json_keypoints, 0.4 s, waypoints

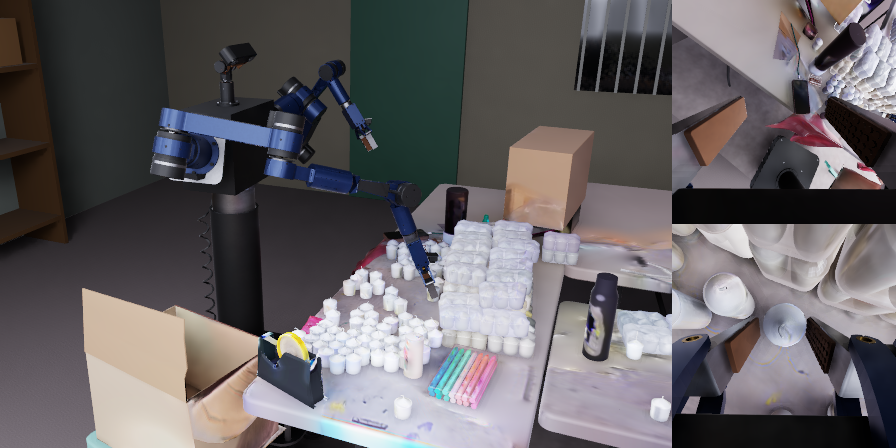R 625 -71 31, 34 15 -93, 41 -91 0, 48. L 273 485 298, 55 0 -83, 47 -83 31, 75. Camera 932 -1742 847, -32 88 -34, 94 34 0
{"right": {"points": [583.7, -89.6, 142.4, 610.5, -40.5, 31.0, 638.6, -102.0, 31.2]}, "left": {"points": [206.7, 484.9, 398.0, 295.4, 445.5, 313.0, 250.8, 524.0, 283.2]}}

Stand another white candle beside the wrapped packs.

{"right": {"points": [568.4, -92.8, 190.4, 595.0, -42.9, 79.0, 623.7, -106.4, 79.2]}}
